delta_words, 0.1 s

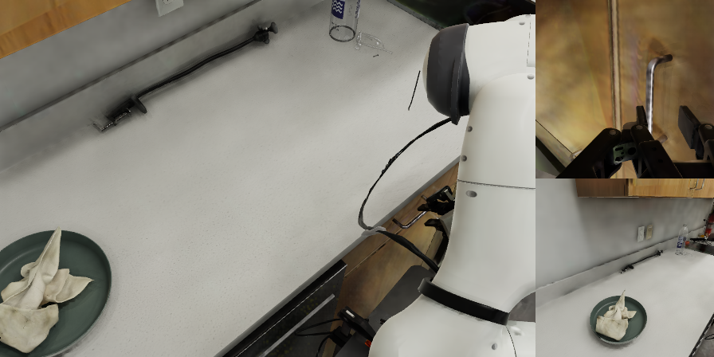R 354 1007 702, -46 71 53, -46 -70 54, 36. Camera 1113, 0 78 63, 100 0 0

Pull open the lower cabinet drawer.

R left 1 down 19 away 11 tipaway 0 close 1
